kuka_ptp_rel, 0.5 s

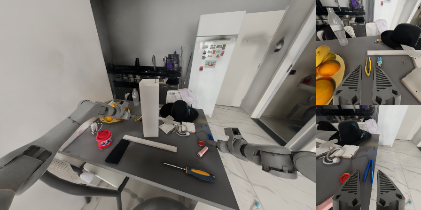R joints -96 -55 35 -141 87 -43 -38, 470 -357 22, 76 -1 -65, -2 -100 -1, 67. L joints 17 49 22 -96 -46 56 -16, 721 230 58, 69 -38 -62, -48 -87 0, 45. Base. Camera 38 26 524, 89 -1 -46, 0 -100 0

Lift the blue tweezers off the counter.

R: PTP_REL {A1 1.02, A2 -0.73, A3 -1.32, A4 1.12, A5 -0.47, A6 0.39, A7 0.07}
R: GRIP(67.4)
L: GRIP(46.6)
